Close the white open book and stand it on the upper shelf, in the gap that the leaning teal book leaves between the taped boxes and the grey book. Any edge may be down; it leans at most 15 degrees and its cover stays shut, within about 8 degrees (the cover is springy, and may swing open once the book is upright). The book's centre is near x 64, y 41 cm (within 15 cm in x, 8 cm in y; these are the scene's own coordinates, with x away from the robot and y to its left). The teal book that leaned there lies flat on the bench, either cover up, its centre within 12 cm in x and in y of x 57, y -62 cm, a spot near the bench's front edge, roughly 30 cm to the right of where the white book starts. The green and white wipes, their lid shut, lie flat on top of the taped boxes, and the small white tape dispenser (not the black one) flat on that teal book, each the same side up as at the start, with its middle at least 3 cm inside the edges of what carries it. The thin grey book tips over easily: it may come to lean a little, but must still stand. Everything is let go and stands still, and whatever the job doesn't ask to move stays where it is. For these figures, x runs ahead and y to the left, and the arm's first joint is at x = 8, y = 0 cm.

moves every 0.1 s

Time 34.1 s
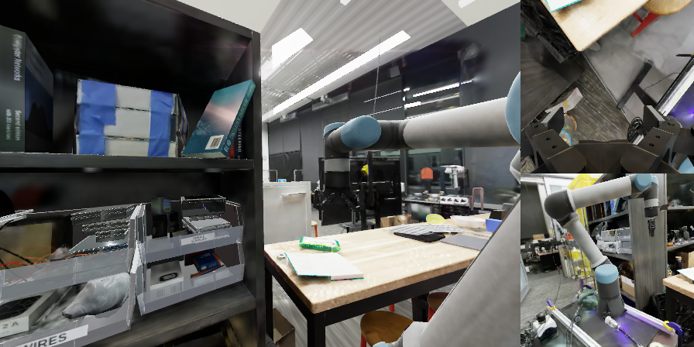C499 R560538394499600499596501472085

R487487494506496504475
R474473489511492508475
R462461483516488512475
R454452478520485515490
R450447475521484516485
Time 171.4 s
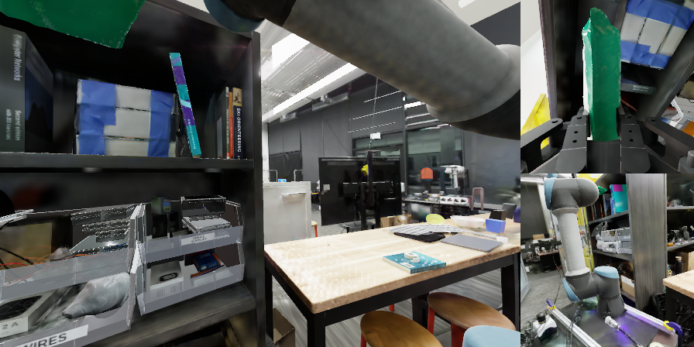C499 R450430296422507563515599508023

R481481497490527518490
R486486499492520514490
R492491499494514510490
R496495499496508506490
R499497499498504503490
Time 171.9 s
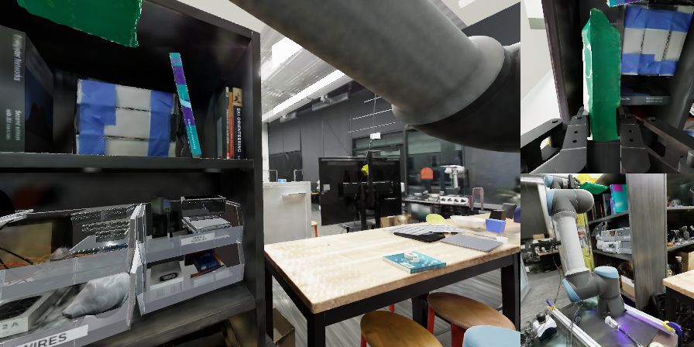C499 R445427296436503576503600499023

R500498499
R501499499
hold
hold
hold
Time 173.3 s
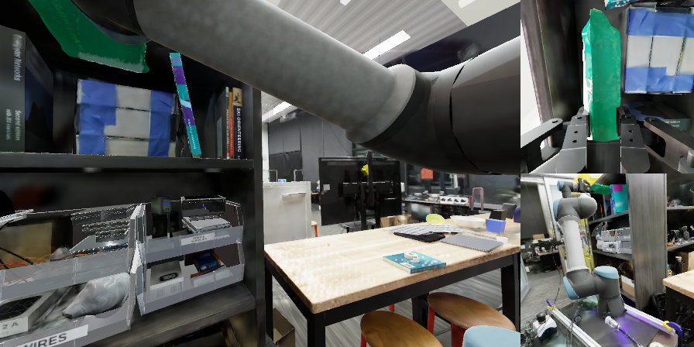C499 R430428319448503585501600498023

R454514605500516500490
R458518619500517500490
R466516601500515499490
R473515591500513499490
R484511561500509499490
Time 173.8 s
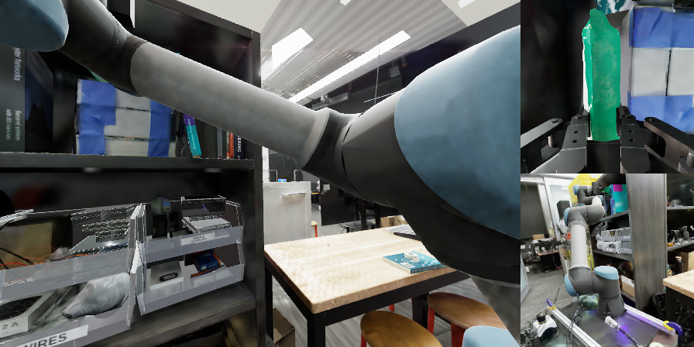C499 R418432348462503592501600497023

R490507538500505499490
R495504522
R497503511
R498502506
R498502503
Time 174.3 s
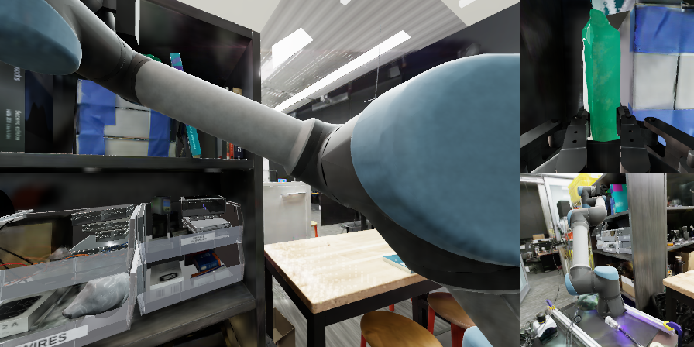C499 R417433355465503593501600497023

R499501502
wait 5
R500501500
R500502500
R500503500
R500503500
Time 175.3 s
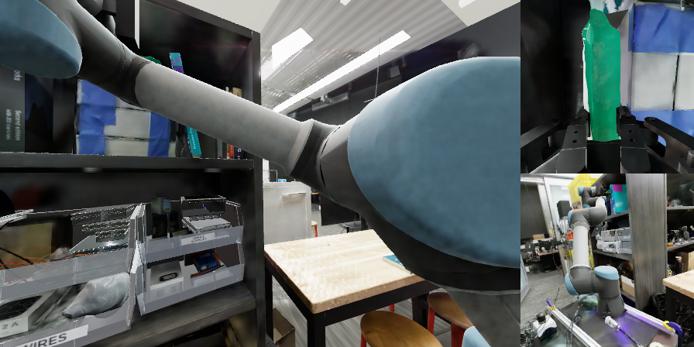C499 R416434356465503593501600497023

R500503500
R501503500
R502502500
R502501500
R503501500
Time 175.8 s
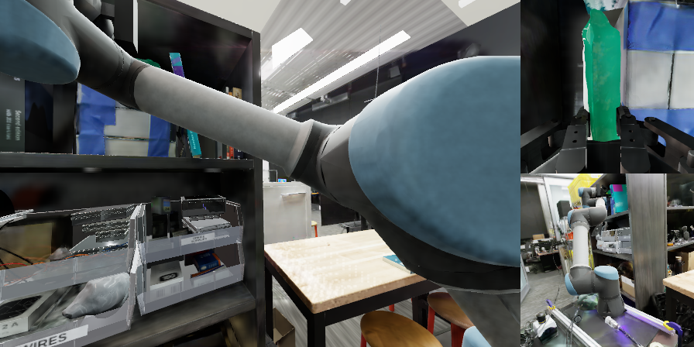C499 R416435356465503593502600497023

R503501501
R503501501
R503501501
R503501501
R503501500
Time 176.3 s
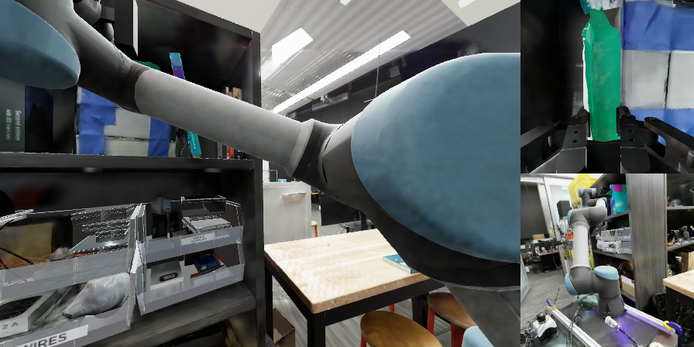C499 R416437356465503593502600497023

R503501500
R503500500
R503500500
R503501500
R503501500
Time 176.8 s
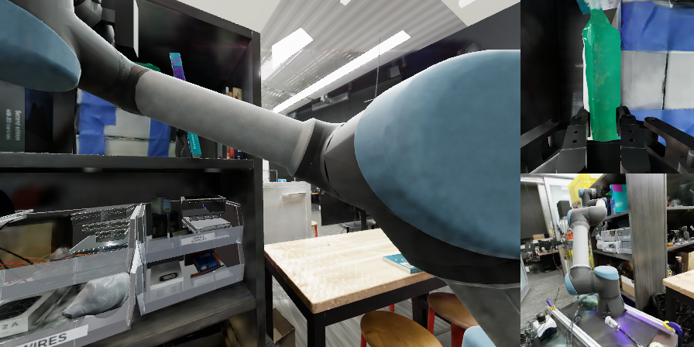C499 R416437356465503593501600497023

R503502500
R502502501
R502502501
R501503501
R501503501
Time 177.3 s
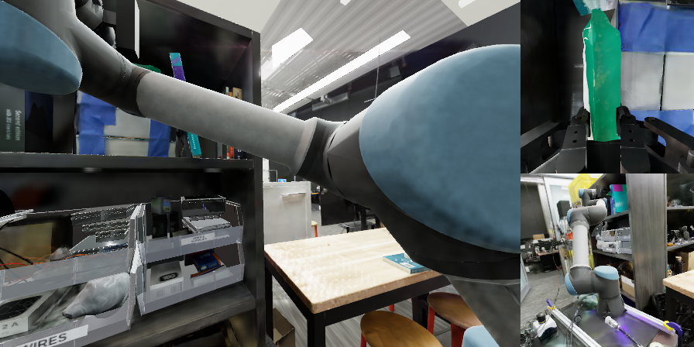C499 R416438356465503593501600497023

R501503501
R501504501
R501504501
R501504501
R500504501
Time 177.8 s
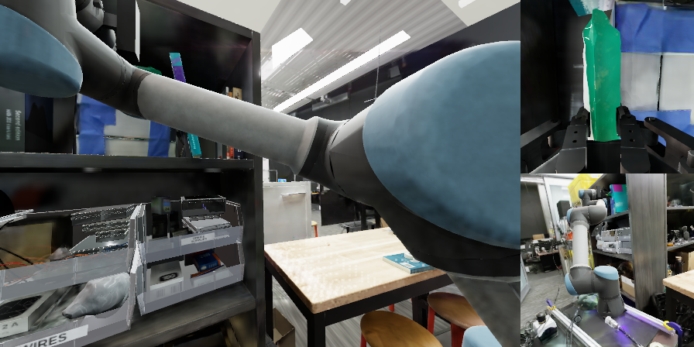C499 R416439356464503593501600497023

R500505501
R500505501
R500505501
R500505501
R500500500
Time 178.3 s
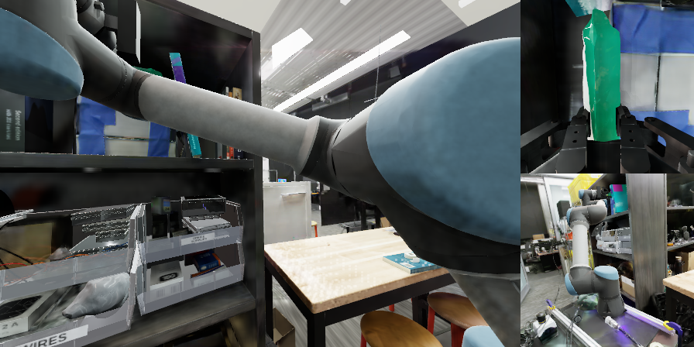C499 R417440356464503593501600497023

hold
R499499500
hold
hold
hold
